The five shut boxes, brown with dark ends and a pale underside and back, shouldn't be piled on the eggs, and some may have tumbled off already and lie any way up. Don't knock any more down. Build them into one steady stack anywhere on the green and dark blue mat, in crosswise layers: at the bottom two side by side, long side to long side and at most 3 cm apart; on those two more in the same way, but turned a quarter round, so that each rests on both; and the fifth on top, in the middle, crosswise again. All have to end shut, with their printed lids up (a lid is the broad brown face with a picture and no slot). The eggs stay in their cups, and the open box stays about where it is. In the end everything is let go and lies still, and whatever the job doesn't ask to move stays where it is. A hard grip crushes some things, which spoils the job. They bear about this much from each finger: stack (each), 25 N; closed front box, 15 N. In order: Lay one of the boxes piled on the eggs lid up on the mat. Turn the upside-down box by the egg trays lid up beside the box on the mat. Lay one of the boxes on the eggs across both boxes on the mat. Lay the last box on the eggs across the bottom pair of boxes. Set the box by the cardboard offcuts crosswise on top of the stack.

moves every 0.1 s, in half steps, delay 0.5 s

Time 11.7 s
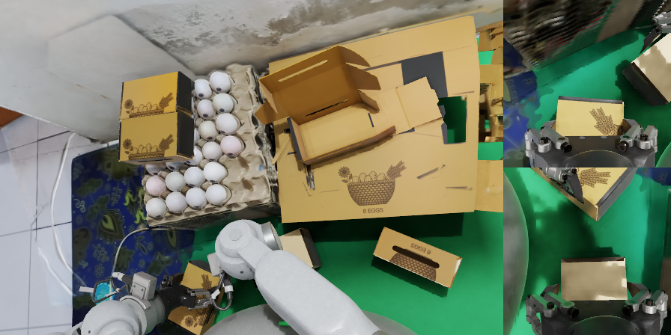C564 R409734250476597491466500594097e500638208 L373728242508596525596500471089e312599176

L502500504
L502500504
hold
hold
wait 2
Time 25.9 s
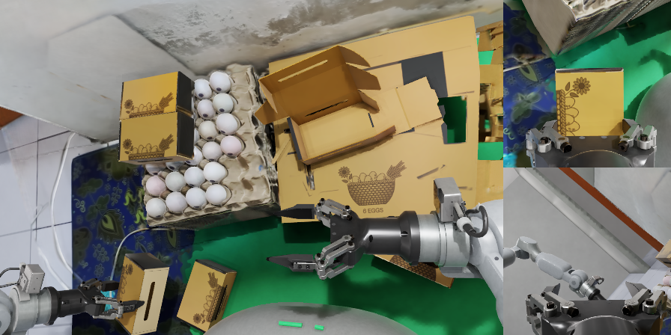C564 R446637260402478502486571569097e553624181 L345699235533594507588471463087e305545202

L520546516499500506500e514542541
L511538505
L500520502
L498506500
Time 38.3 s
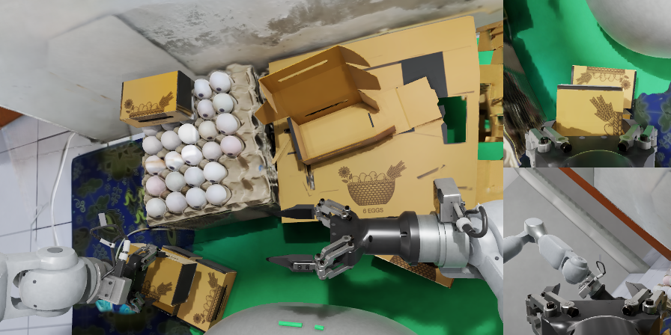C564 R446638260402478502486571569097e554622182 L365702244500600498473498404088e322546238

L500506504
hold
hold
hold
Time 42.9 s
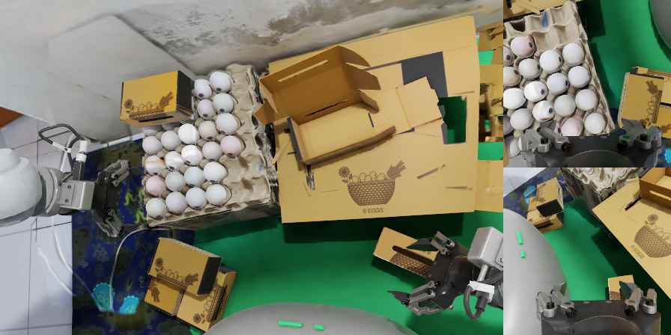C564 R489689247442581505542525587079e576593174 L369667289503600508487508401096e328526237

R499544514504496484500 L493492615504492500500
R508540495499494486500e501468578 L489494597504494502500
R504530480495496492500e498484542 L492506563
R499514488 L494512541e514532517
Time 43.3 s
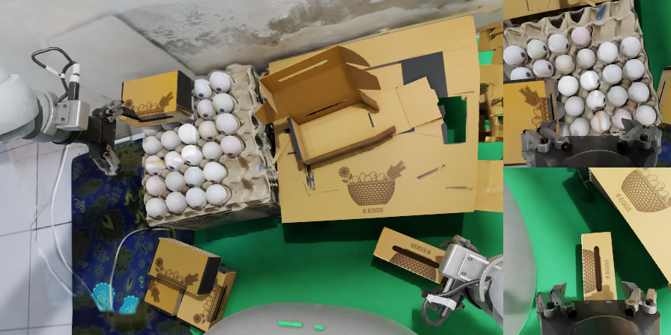C564 R499709249468594510543505590079e573597179 L368663317502600509494509401096e337530247

R498504496 L496508516e501522506
L499502508
L496498504
hold
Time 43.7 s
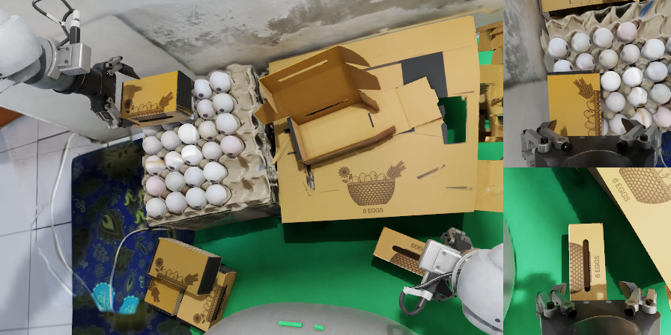C564 R499716252476596511542499591079e573595190 L367663336501599510498510401096e345537255

hold
hold
hold
hold
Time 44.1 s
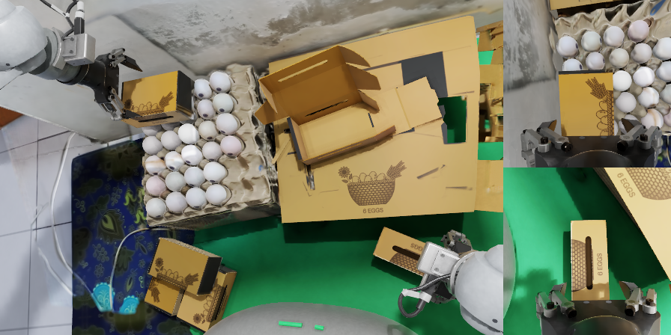C564 R499716251477597511541500591079e572594191 L367664338501599511498511401096e346540257

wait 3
R498504498 L500504500
R498506498 L500510500
R498508498 L500514500
R500508498 L502512502500498500500
R500508498e499494514 L502510504
R500508498e499490516 L505510506
R500508496 L504512504
R499508494 L506512503
R498508498 L506512503
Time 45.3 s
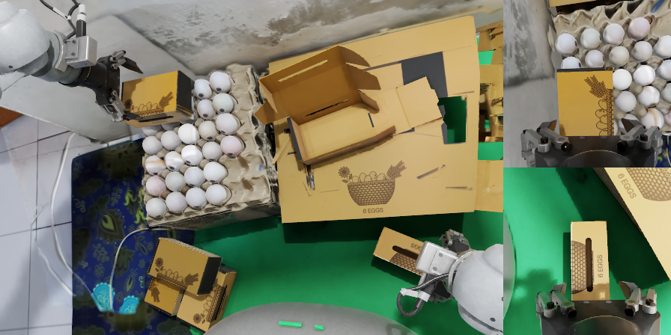C564 R499717251476596511541500591079e572595192 L366666337501599510499510401096e346541257

R500508500 L506512503
R498508498e499492516 L504512504
R498510498e498492518 L504510504
R500512498 L506508503
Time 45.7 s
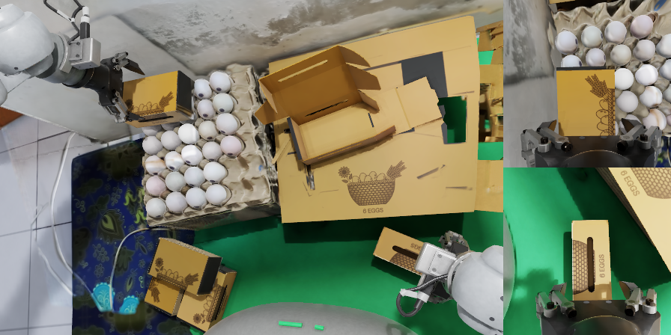C564 R498719251476597511541500591079e572594194 L366669338500599510500510401096e347543258

R500514496 L506506503
R498514500 L506508503
R496514498 L506508503
R496514498e496498518 L506508503
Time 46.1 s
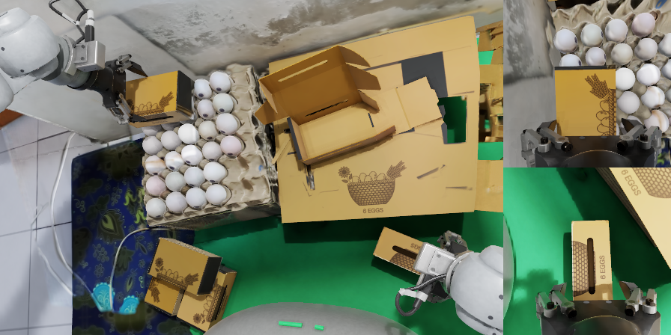C564 R498720251476596511541500591079e571594196 L366671338500599510500510401096e347544259

R498514500e496494520 L506506503
R500514500 L506508503
R500514498 L506508503
R496512500 L506508503
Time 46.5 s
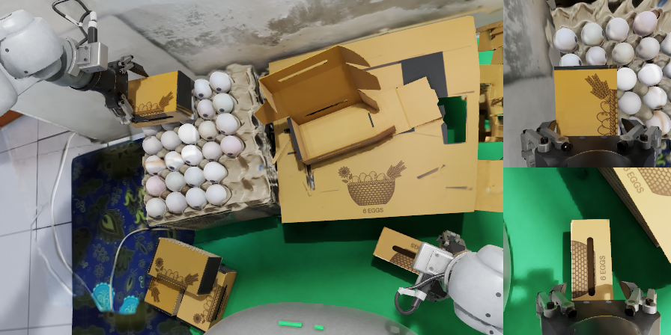C564 R497722251476596511541500591079e571594197 L366673338501599510500510401096e348545259

R498512500 L506506503
R498508498e496494516 L506506497496498500500
R500504498e498488518 L505504493490498499500
L505504491488500499500
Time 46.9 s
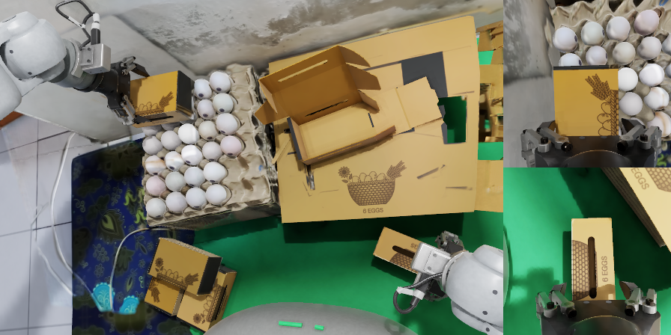C564 R497725251476597511541500591079e570594200 L366674338501599510500510401096e348546259

R502502496 L503504494490500501500
L503504492488500501500
L503504494492500499500e509518505
Re499490514 Le500512500
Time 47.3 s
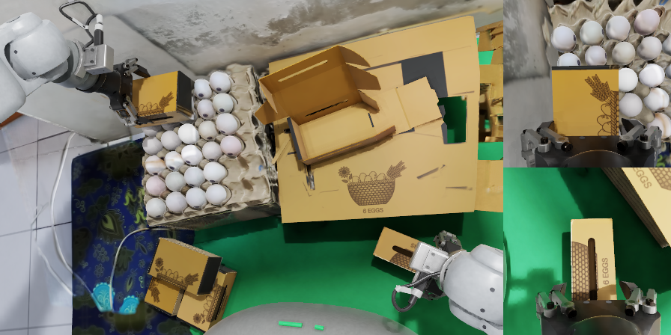C564 R496726252476596511542500591079e569595202 L366676337501600508500508400096e349548260

Re499490514
hold
hold
hold
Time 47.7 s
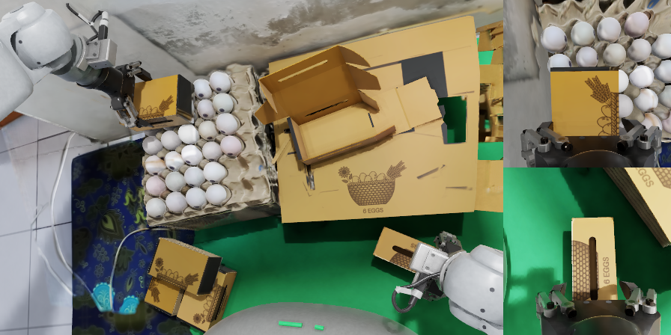C564 R496726251476597511541500591079e569594203 L367677335501600499500499400096e353551262

hold
L502500500500500500495
L502500500500500500495
L500500500500500500493
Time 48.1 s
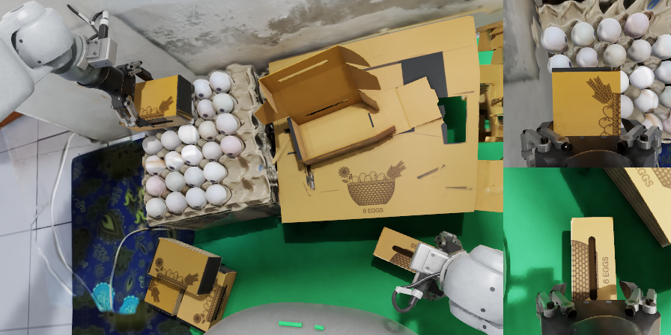C564 R496727251476597511541500591079e569593204 L367677335501600499500499400096e353552262

L502500500500500500493
L502500500500500500493
L500500500500500500493
L500500500500500500493
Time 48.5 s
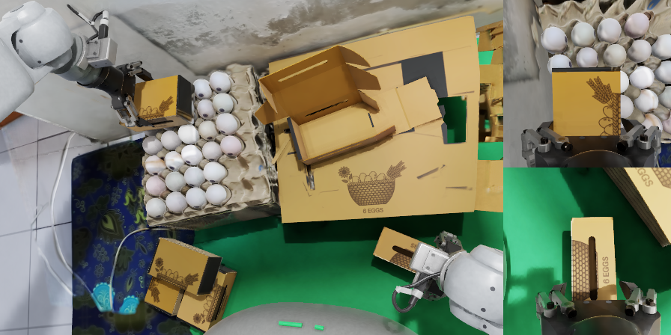C564 R496726251476597511541500591079e569593205 L367677335501600499500499400094e353552262

L502500500500500500495
L502500500500500500495
L501478494500500500506
L501458488
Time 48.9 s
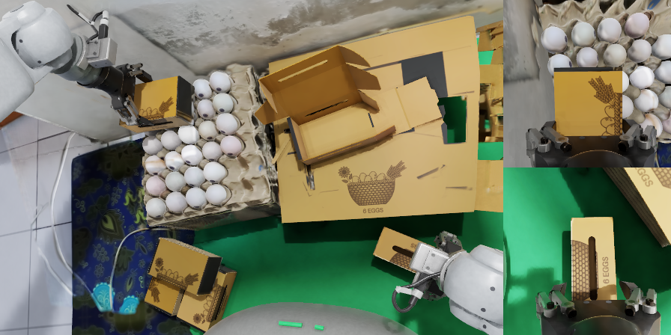C564 R496726251476597511541500591079e569593205 L367677335501600499501499400087e353552262

L500452458500504500500
L497458426500508500500
L495476386500512498500
L494488366500514496500e394470416
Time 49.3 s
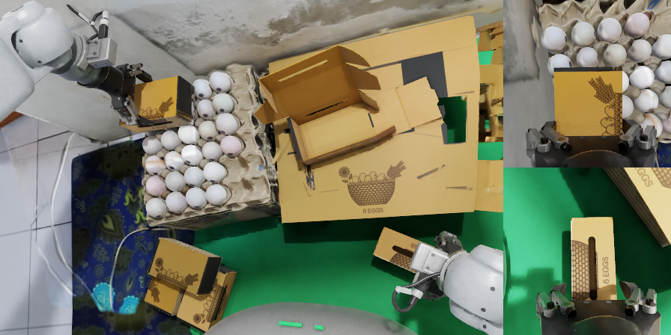C564 R496726251476597511541500591079e569593205 L367676335501600499501499400087e352550261

L490500350497514494500e388490402
L496500354499514494500
L493500358502514496500
L488506354500512496500
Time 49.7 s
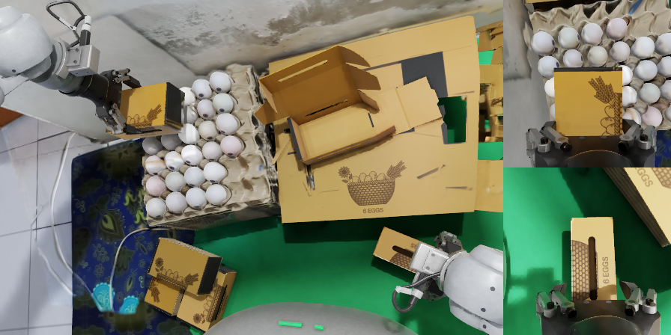C564 R496726251476597511541500591079e569593205 L366666324501600501497501400087e340541252

L484510355498510496500e416542373
L487510357500510496500e418568355
L489516360500510496500
L493520360500510496500
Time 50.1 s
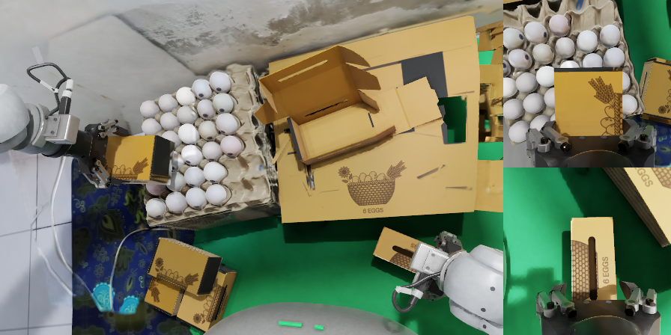C564 R496726251476597511541500591079e569593205 L361666296503600502488502401087e320539232

L493528362500508496500e484674291
L504534367499506494500e515610318
L489540379500508500500
L489556381500510500500
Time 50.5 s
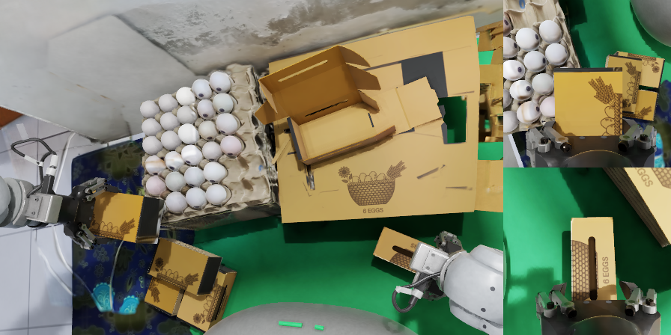C564 R496726251476597511541500591079e569593205 L355668271503600502482502402087e307548208

L494580394498508500500e509470443
L500596410498506502500e492456503
L503608442496508504500
L511614463494506503500
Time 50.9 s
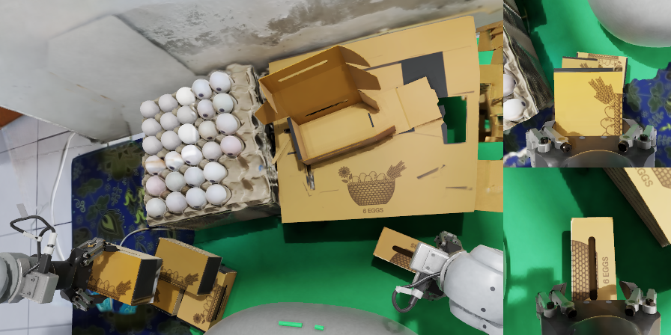C564 R496726251476597511541500591079e569593205 L350676241503600501475502403087e304572170

L507596493496504502500
L504580500e509564527
L505558506e519570484
L504542504
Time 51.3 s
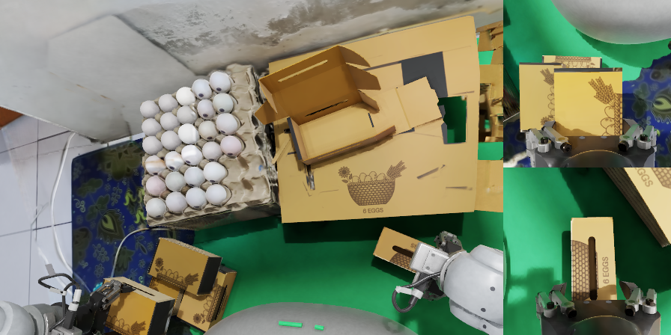C564 R496726251476597511541500591079e569593205 L351695223502600501470502405087e305571162

L500520502
L498506500e507516485
Le505510487
hold
